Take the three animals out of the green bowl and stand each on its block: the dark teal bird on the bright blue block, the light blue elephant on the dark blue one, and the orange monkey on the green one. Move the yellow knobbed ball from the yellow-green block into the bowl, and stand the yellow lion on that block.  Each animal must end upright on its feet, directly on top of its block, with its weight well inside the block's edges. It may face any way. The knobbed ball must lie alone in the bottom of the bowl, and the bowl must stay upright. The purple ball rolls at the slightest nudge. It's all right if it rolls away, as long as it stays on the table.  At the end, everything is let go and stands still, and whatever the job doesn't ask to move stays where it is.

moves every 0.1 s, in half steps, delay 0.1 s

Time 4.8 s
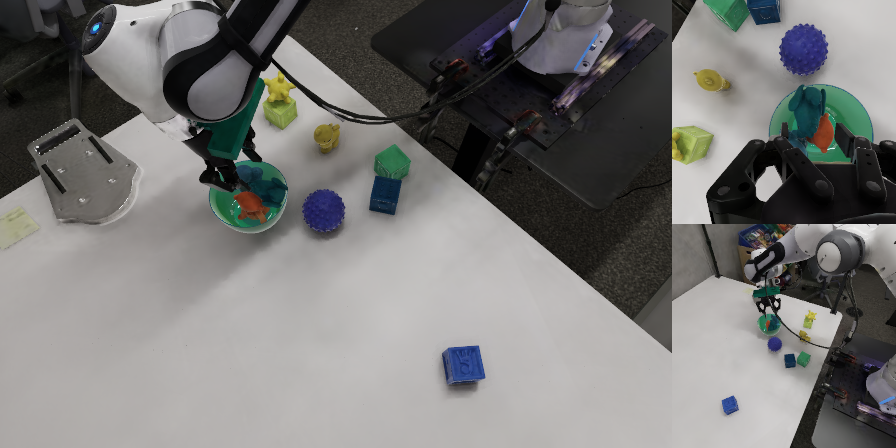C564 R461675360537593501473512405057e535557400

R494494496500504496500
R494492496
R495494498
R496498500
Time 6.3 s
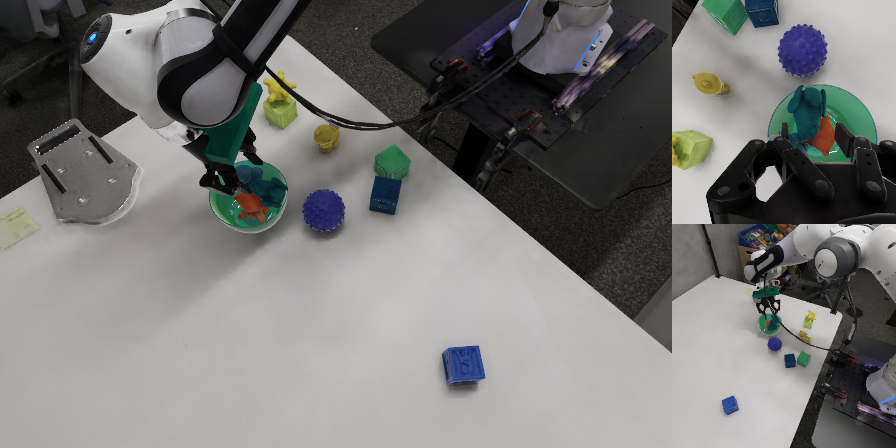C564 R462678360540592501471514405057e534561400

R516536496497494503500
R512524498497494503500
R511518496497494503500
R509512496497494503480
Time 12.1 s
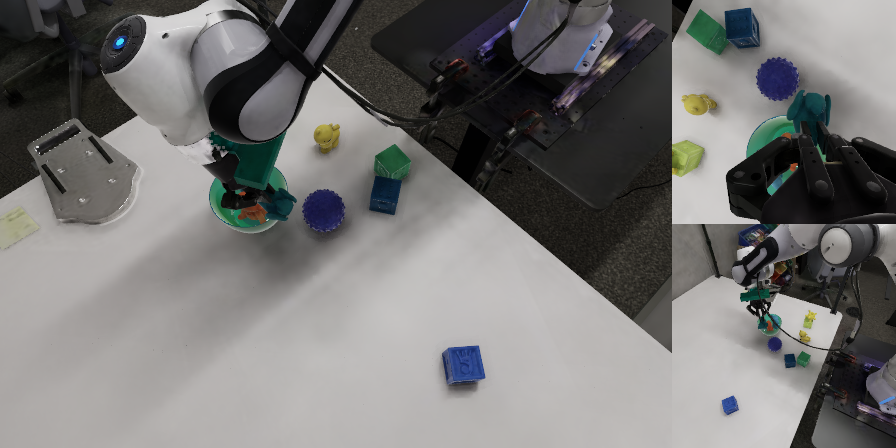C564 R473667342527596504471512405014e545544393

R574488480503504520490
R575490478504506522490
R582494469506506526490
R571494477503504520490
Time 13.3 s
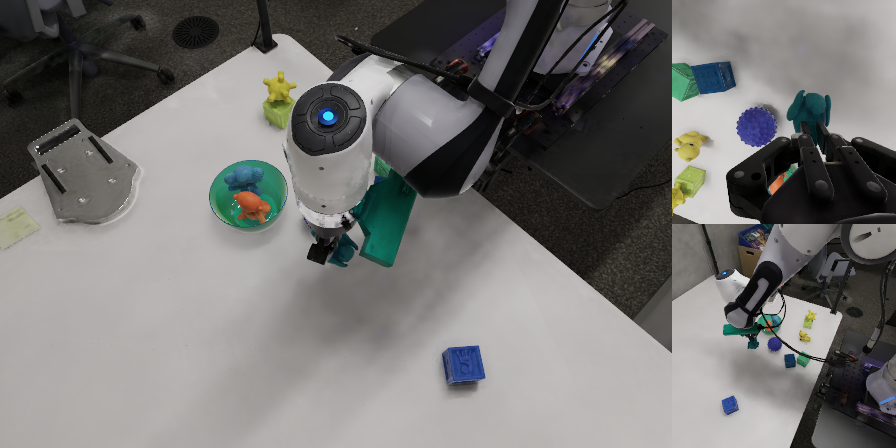C564 R500667322498599511463509408014e568530382

R569498467502502521490
R568500465502502521490
R573500461503504525490
R561500470501502519488
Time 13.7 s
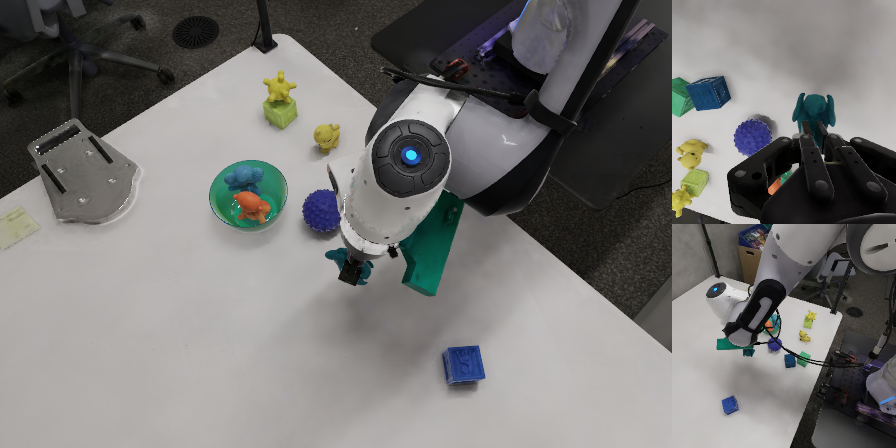C564 R509668315487598514461508408003e575529378

R566502466501502519500
R567506464501502519500
R500500500500500500500
R500500500500500500500
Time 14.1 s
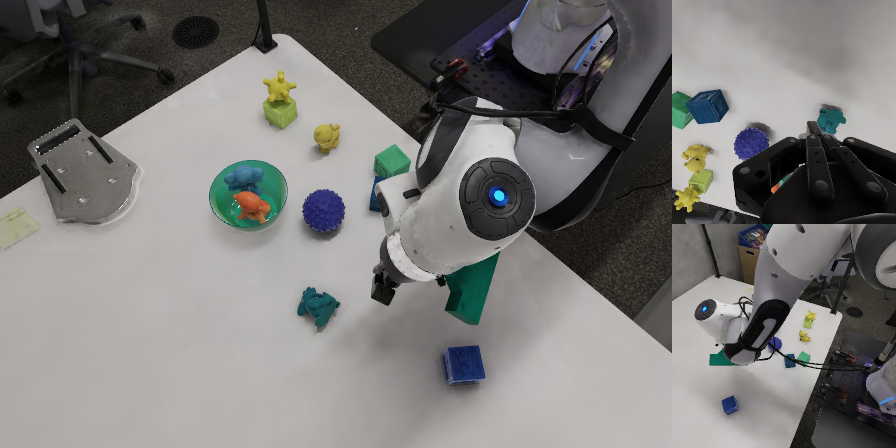C564 R517667309480597516460507409000e581529374

R483502513
R492502507
R504504500
R508504499
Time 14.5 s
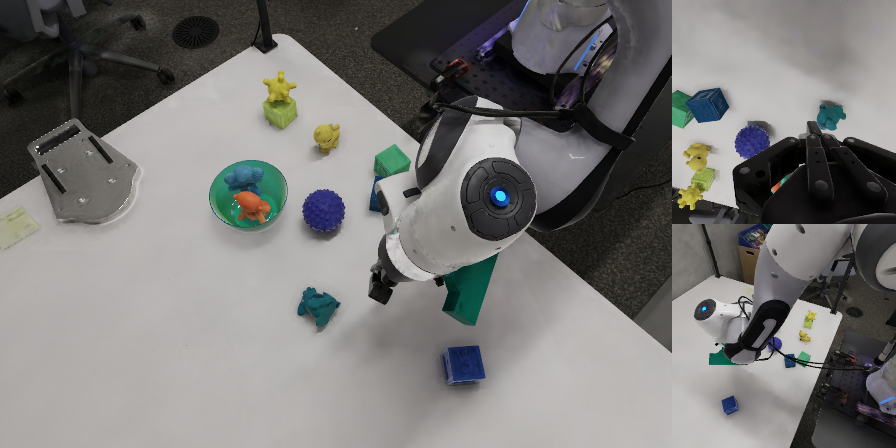C564 R515667310479596516458506409000e582529374

R508504499
R490512502490500485540
R471518502479504474540
R453528505469510465540
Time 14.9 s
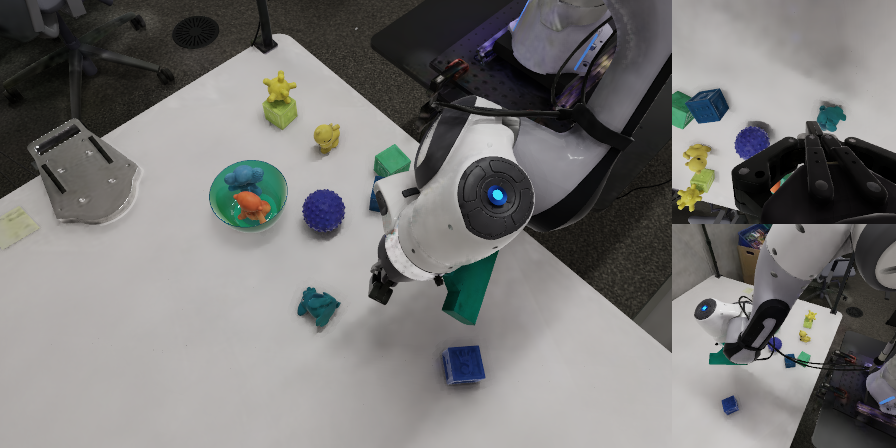C564 R515667310482597515458506409007e580529375

R436532505464512460540
R435540503461514459540
R439544497459514460540
R445548491460514462540
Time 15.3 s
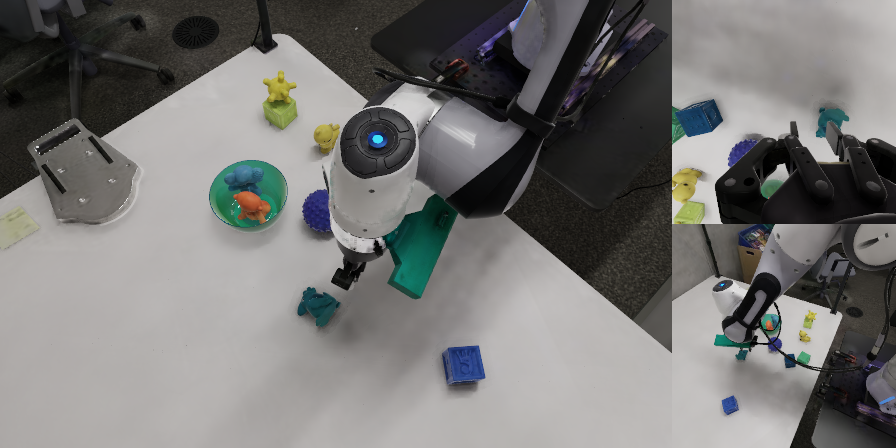C564 R506671314505600499452501413047e565532382

R447550486458514463532
R449550485460514462523
R449550485459514460514
R449550485461516459505
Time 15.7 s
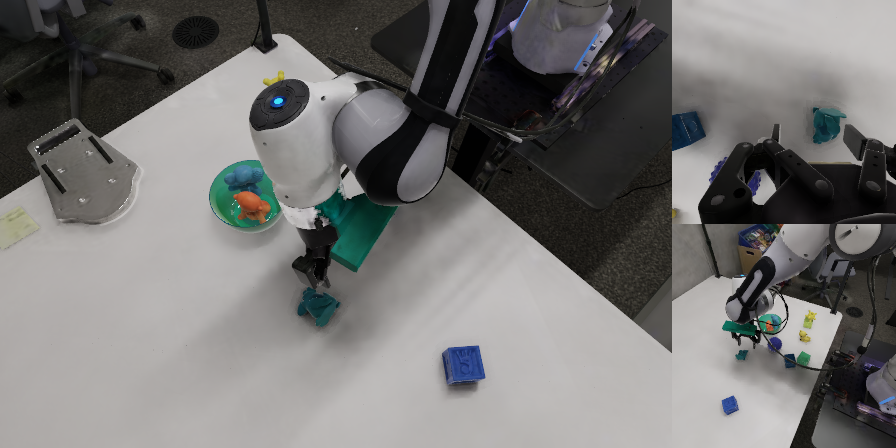C564 R500677315520596482446496416077e552538389

R447550484459516460500
R461538481470512471500
R464538477471510475500
R471534475474510476500
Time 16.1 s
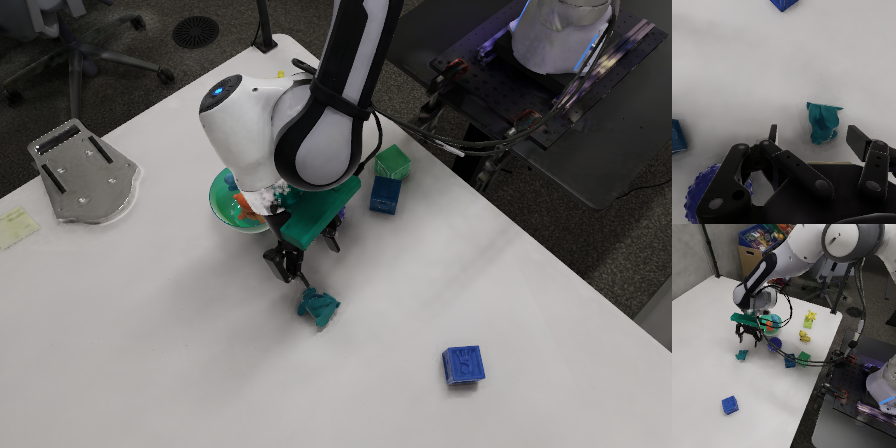C564 R492684316536586464439493421080e540550397

R474532471474510476500
R478526476480508482500
R480524480481508484500
R486522480484508485500
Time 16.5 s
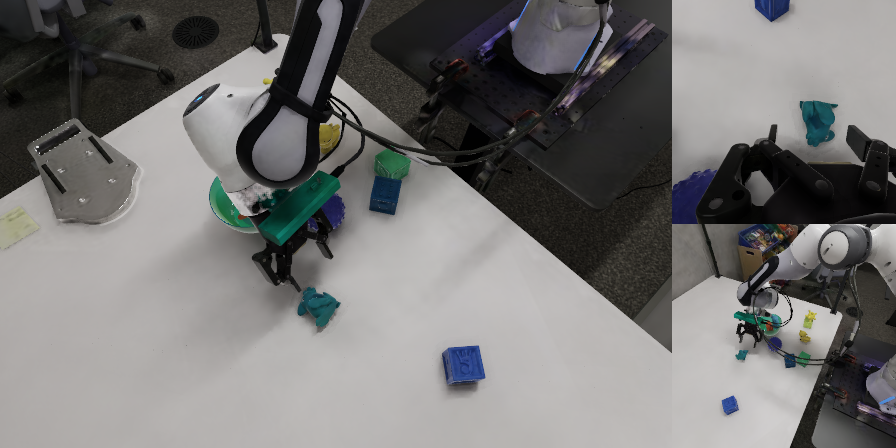C564 R490688315543579456435492424080e534559400

R490520478484508485500
R490520480484508485500
R490520480484508487500
R489520483484508487500
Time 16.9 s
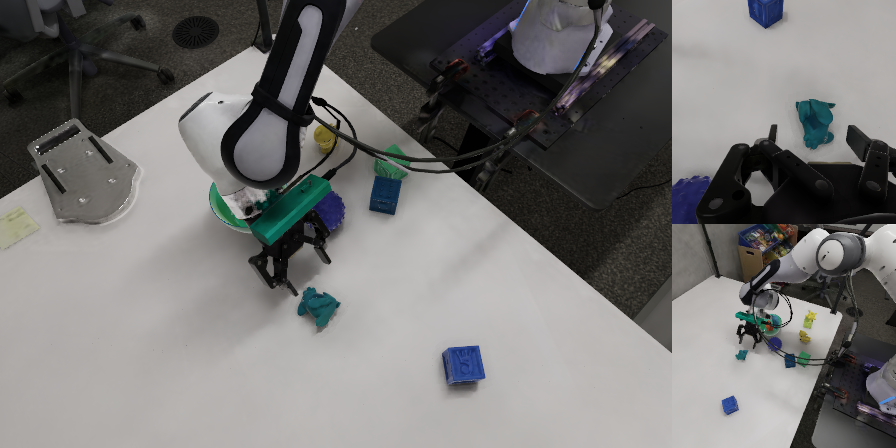C564 R489691313547573450433493426080e532565401

R490516485486508490500
R491510486489506493500
R493504488492504495500
R494500489494504496500
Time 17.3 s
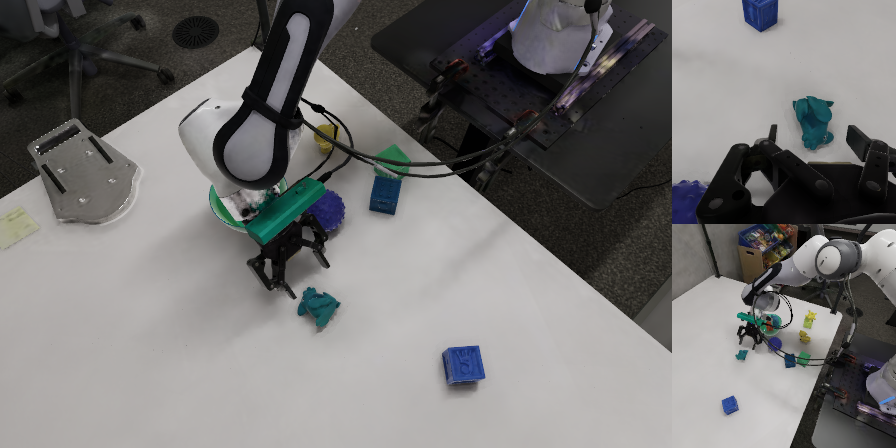C564 R489693313548570447432492428080e531569402

R496498489495504498500
R496500491
R498500494
R497502497
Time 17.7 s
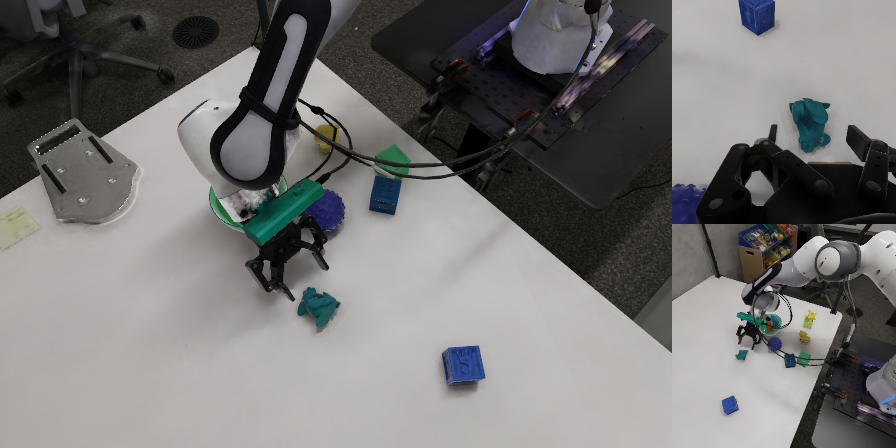C564 R488692311548568445431492428080e530571403

hold
hold
hold
hold
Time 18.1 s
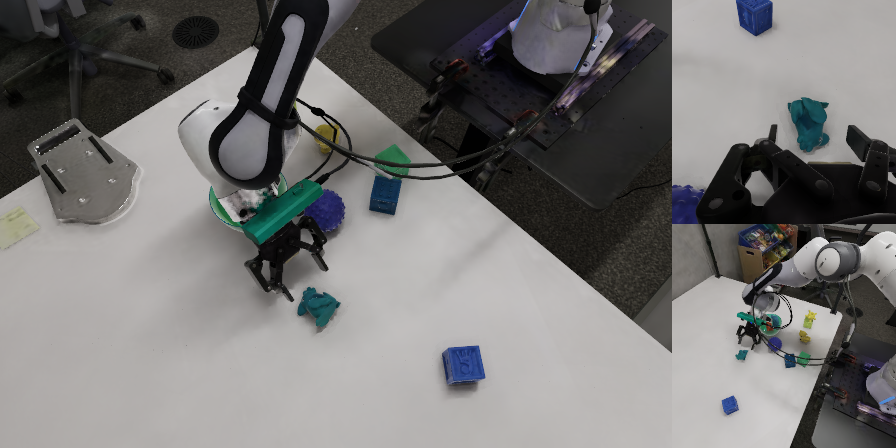C564 R488693311548567444430491429080e530572403

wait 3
R508520486508498503500
R513538473513496506500
R521550466515496505500
R523558465515496505500
R517554477515498505500
R508546486512500504500
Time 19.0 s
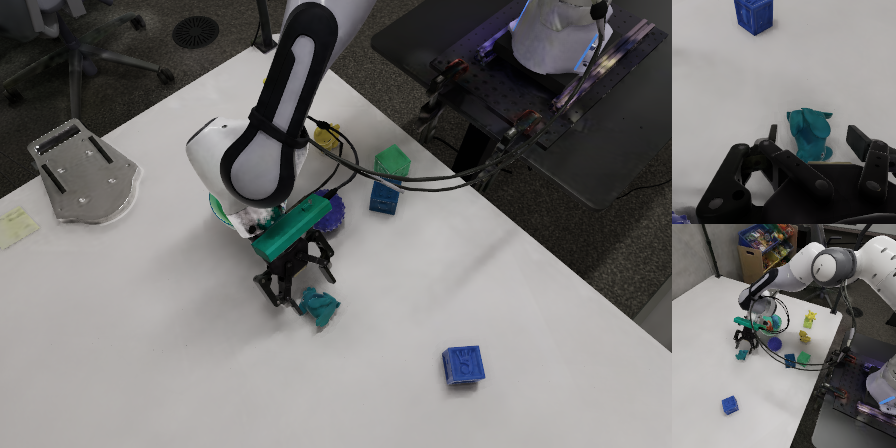C564 R492697306549568446432491427080e531574399

R500534496510502505500
R496526501510502505500
R494518502510502503475
R494514502510500503475
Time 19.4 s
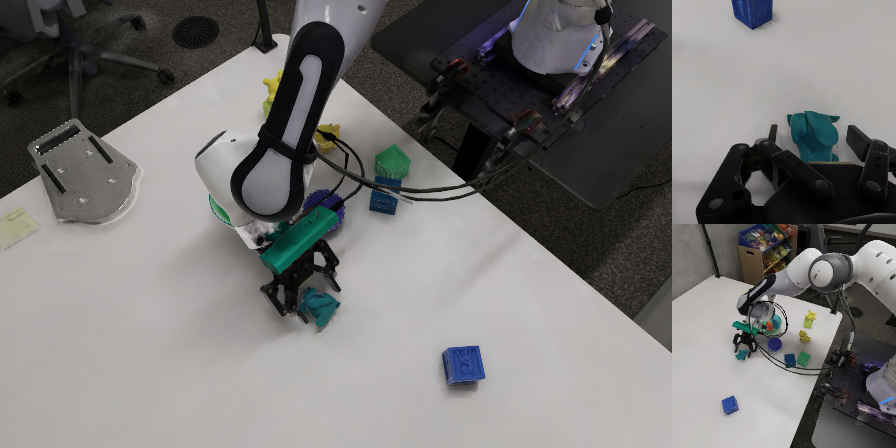C564 R494701304548569447432492427078e532577397

R494512502510500503477
R497512503510500503487
R497512503510500503500
R498512505510500503500
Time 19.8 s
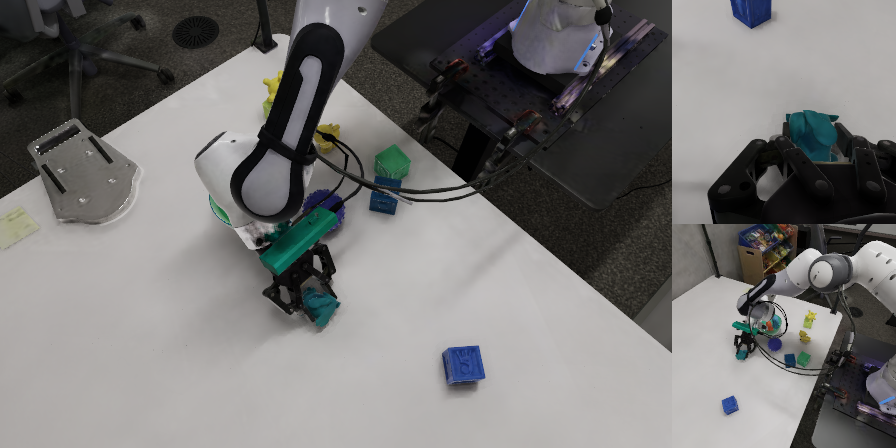C564 R494701304548569447432491427054e532578397

R497510503510500503500
R497508503507500502500
R496504501
hold
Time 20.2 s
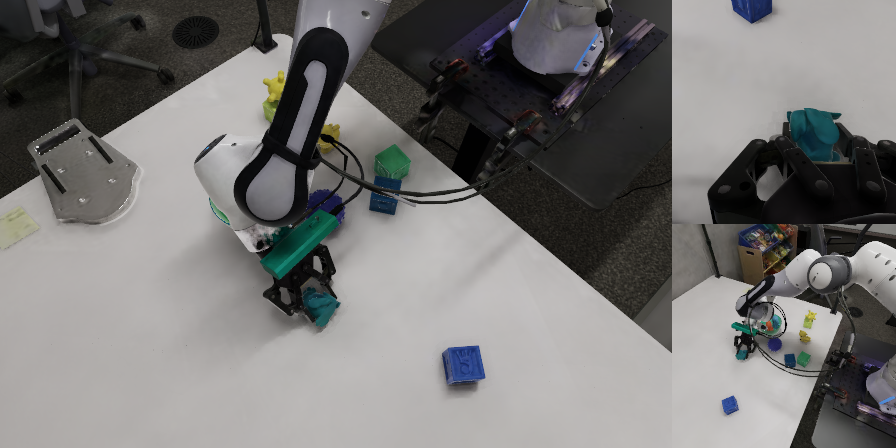C564 R493702304548572450432494427054e533578396

hold
hold
R501500502500500500460
R503498501499500498460
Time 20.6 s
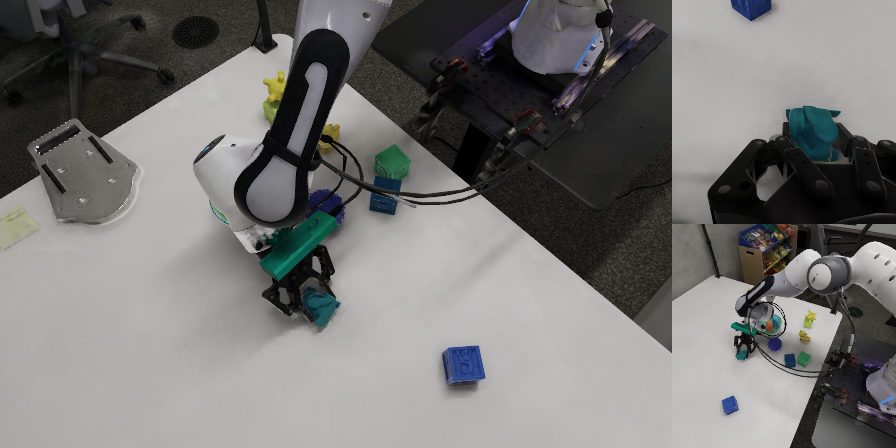C564 R493703304547572450432494427053e533578395

R503498501499500498460
R503498501499500498460
R504498500499500498460
R503498501499500498460
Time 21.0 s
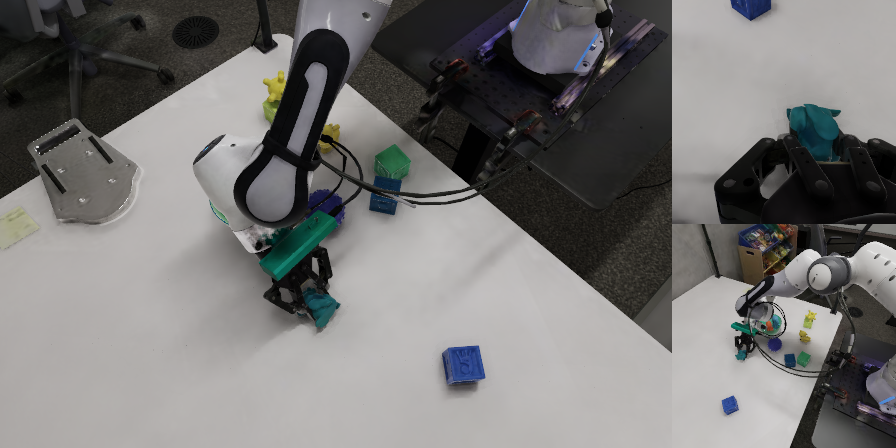C564 R493703304547572450432494427040e533578395

R503498501499500498460
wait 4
R503488501
R503476501
R502458499
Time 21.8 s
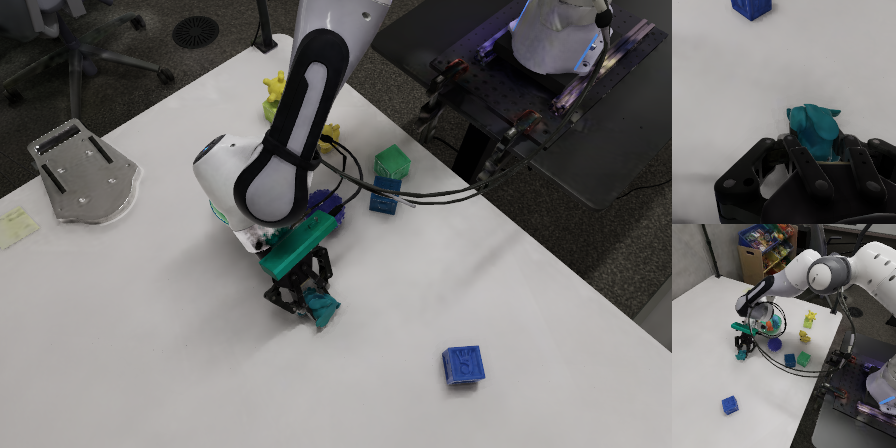C564 R493702304548572450432494427040e533577395

R502440499
R502412499
R505392502
R511410507
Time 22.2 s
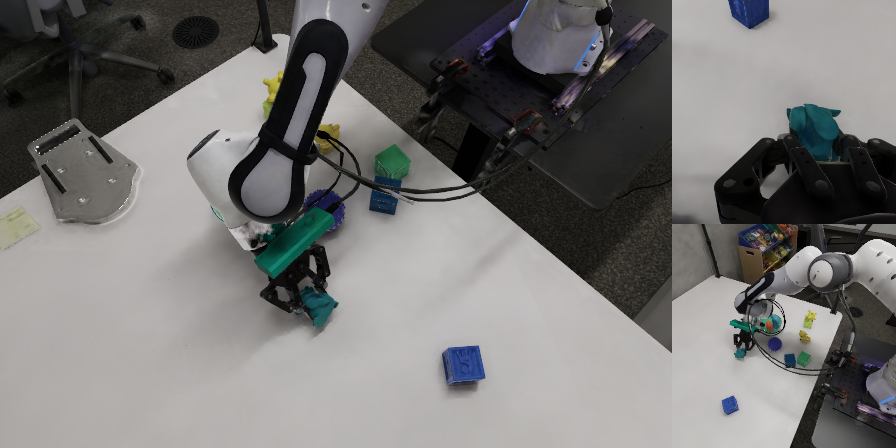C564 R492697303548572449432494427040e533575396

R514436510
R517462511
R517480511
R516486509
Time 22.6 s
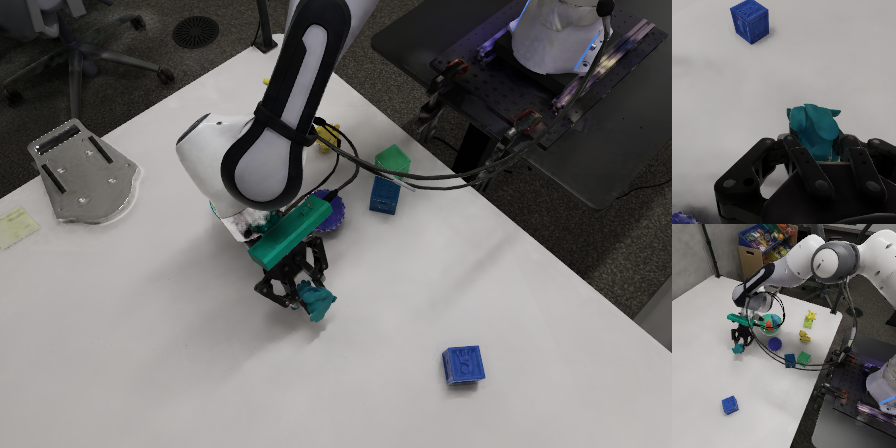C564 R492689304548572450432494427040e533568397

R511486507
R508484503
R504486500
R502492499
